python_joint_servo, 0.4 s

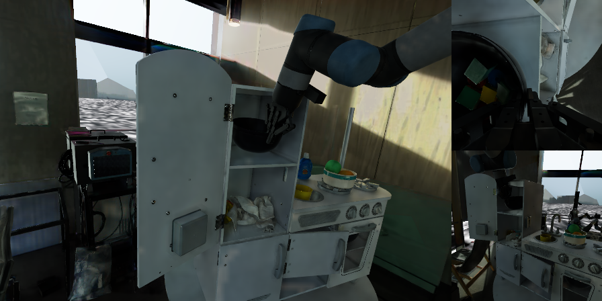R joints -190 -89 114 -139 -92 94, 566 27 694, 39 -10 -91, -88 23 -41, 5. Camera 143 510 780, 78 -59 -21, -59 -80 8
arm.servo_j([-3.319, -1.557, 1.993, -2.425, -1.600, 1.639])
arm.gripper.move(0.005)

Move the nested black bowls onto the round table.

arm.servo_j([-3.319, -1.589, 2.028, -2.433, -1.595, 1.606])
arm.gripper.move(0.000)
